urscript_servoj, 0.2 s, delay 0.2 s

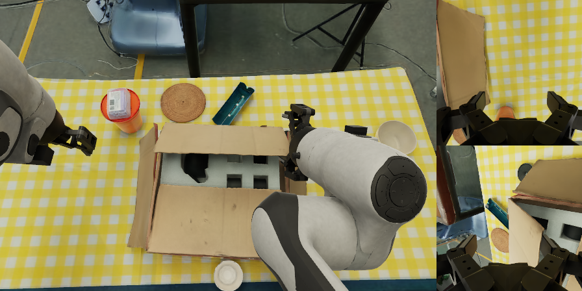R joints 6 -22 5 -155 17 168 41, 505 -165 303, 56 14 -81, -83 5 -56, 85. L joints -46 -17 47 -129 19 116 130, 482 300 305, 0 7 -100, 6 100 7, 85. Camera 249 -17 878, 38 -1 -92, -1 -100 0
servoj([0.1069, -0.3851, 0.0894, -2.7068, 0.2988, 2.9353, 0.7193]) # right
rq_move(0) # right
servoj([-0.8110, -0.3035, 0.8251, -2.2531, 0.3278, 2.0225, 2.2612]) # left
rq_move(0) # left

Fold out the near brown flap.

servoj([0.0147, -0.1751, 0.1091, -2.3569, 0.1849, 2.6689, 0.7980]) # right
